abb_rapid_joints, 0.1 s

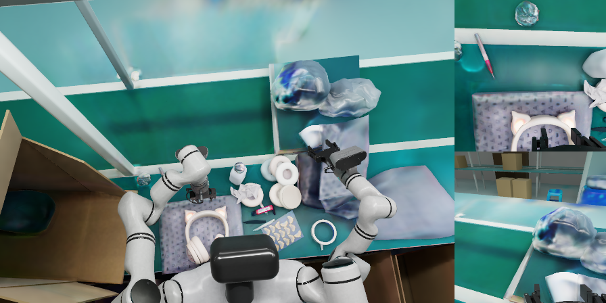R joints 9 113 -47 -114 -130 -89 149, 421 -330 218, 78 21 -59, 25 -97 0, 64. L joints -67 -107 97 82 122 122 -243, 288 87 161, -11 -1 -99, 3 -100 1, 42. Camera 59 18 1272, 33 -2 -94, -9 -100 -1
T_ROB_R: MoveAbsJ [9.5,113.2,-46.6,-114.4,-130.4,-89.5,149.0], vmax, fine, tool0;
T_ROB_R: g_MoveTo 64.2;
T_ROB_L: MoveAbsJ [-67.1,-107.0,97.4,81.7,122.4,122.4,-243.0], vmax, fine, tool0;
T_ROB_L: g_MoveTo 41.6;

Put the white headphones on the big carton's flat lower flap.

T_ROB_L: MoveAbsJ [-70.5,-109.5,100.7,72.2,118.2,118.6,-243.7], vmax, fine, tool0;
T_ROB_L: g_MoveTo 40.1;
